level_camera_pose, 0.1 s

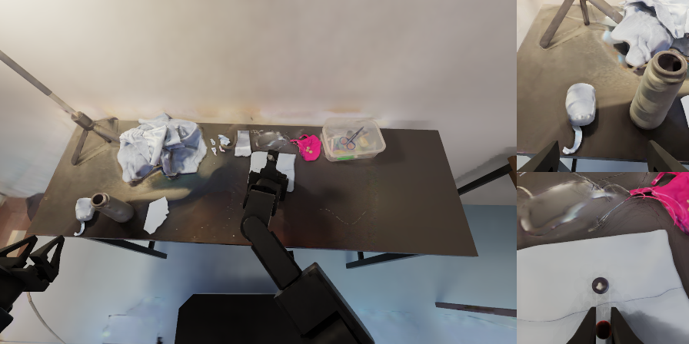R 31 635 299, 20 60 77, 97 0 -25, 9. L -453 510 83, 0 50 87, 100 0 0, 55. Camera 659, -1 90 43, 100 2 0
R508659325520560577597500475009 L387627271500550587600500500055

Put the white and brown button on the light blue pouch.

R507659325520560577597500475007 L387627271500550587600500500056
